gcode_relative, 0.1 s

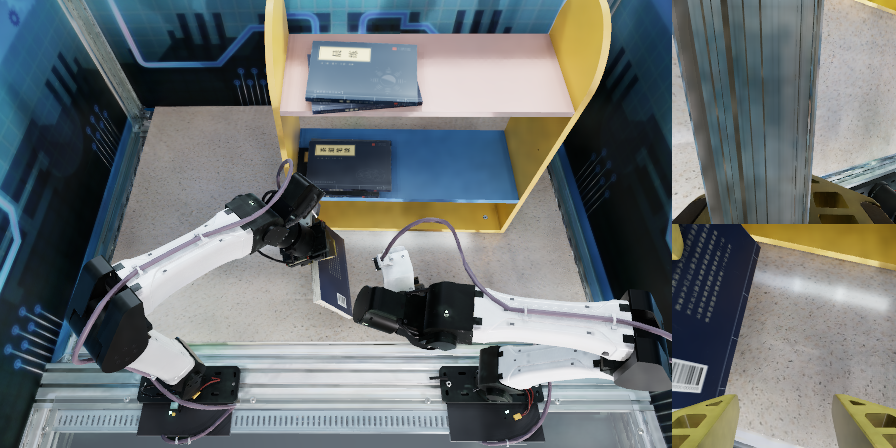R 141 -89 161, 61 19 -77, 26 -96 -3, 46. L 226 28 144, 12 -47 -88, 9 -87 48, 9. Camera -167 -3 945, 50 1 -86, 0 -100 -1

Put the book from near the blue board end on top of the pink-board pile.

T1 G91 G1 X1.2 Y0.3 Z5.4 A2.7 B0.0 C0.8 S45.3
T2 G91 G1 X-0.8 Y0.3 Z11.3 A-1.1 B-0.9 C-0.4 S0.0
